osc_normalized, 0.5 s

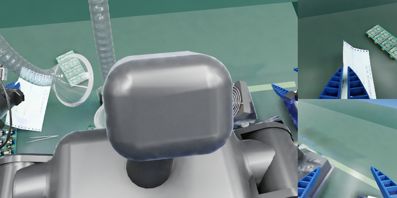R 347 -510 176, 73 40 -56, 48 -88 0, 102. L 465 427 109, 75 -15 -64, -20 -98 0, 9. Camera -100 12 1124, 41 -5 -91, -11 -99 0

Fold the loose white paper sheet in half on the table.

[0.000, 0.000, 0.000, 0.000, 0.000, 0.000, -1.00, 0.010, -0.023, -0.066, -0.001, 0.000, 0.019, 0.92]
